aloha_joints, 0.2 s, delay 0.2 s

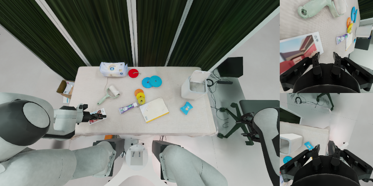R joints -29 -40 -25 -151 -17 113 -10, 189 -545 300, 0 0 -100, -98 -22 0, 50. L joints 13 6 23 -165 -58 128 35, 242 288 42, 12 -70 -70, 12 -69 71, 50. Camera 129 -9 889, 36 2 -93, 5 -100 0
[0.233, 0.106, 0.399, -2.875, -1.004, 2.229, 0.616, 0.59, -0.514, -0.700, -0.438, -2.638, -0.303, 1.970, -0.170, 0.59]

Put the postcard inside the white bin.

[0.261, 0.166, 0.418, -2.836, -1.011, 2.212, 0.649, 0.59, -0.514, -0.700, -0.438, -2.638, -0.303, 1.970, -0.170, 0.59]
